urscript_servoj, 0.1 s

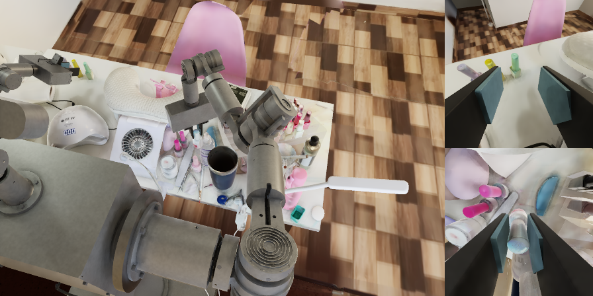R joints -20 100 31 -37 51 94 1, 448 -107 116, -1 0 -100, 62 -78 0, 19. L joints -108 -77 104 -95 -19 59 3, 596 411 114, 72 -23 -65, -31 -95 0, 41. Camera -119 -345 1049, 49 13 -86, 25 -97 0
servoj([-0.3497, 1.7469, 0.5493, -0.6472, 0.8851, 1.6392, 0.0252]) # right
rq_move(197) # right
servoj([-1.8796, -1.3520, 1.8092, -1.6509, -0.3389, 1.0385, 0.0532]) # left
rq_move(128) # left

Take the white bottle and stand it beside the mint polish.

servoj([-0.2416, 1.7487, 0.5917, -0.6690, 0.9221, 1.7509, 0.0400]) # right
rq_move(238) # right
servoj([-1.9103, -1.3469, 1.8386, -1.8138, -0.3231, 1.1999, -0.0065]) # left
rq_move(132) # left
